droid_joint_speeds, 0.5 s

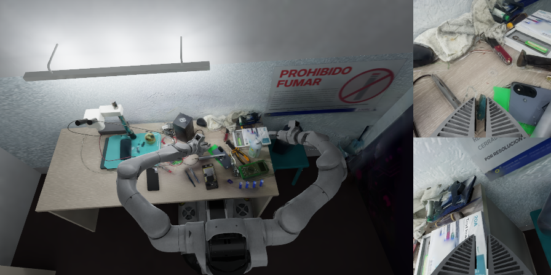R joints 18 -58 -147 -62 137 -24 23, 676 -390 57, 59 38 -71, -8 -85 -52, 19. L joints 2 45 114 -93 -88 17 7, 642 30 17, 50 -48 -72, -69 -72 0, 16. Camera -146 49 1367, 53 -1 -85, -6 -100 -2

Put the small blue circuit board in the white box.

[0.00, 0.00, 0.00, 0.00, 0.00, 0.00, 0.00, 0.85, -0.13, 0.07, -0.02, -0.14, -0.08, 0.11, 0.03, 0.89]
